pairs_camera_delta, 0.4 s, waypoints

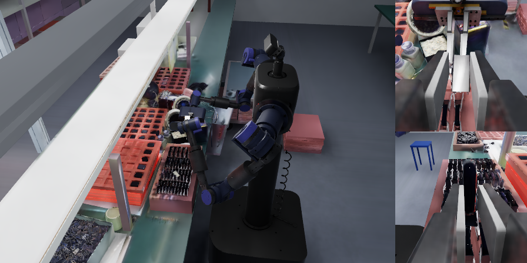R -51 -10 2062, -14 76 -64, -99 -9 12, 10. L -51 -31 1967, 9 -5 99, 99 9 -8, 15. Camera 1277, 0 -83 -56

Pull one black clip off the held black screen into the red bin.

R: position x=+0 y=+1 z=+0 rotation rx=-1.2 ry=+4.4 rz=-3.8 grip=-10 | L: position x=+13 y=+101 z=+39 rotation rx=-0.7 ry=+1.5 rz=-0.5 grip=-15
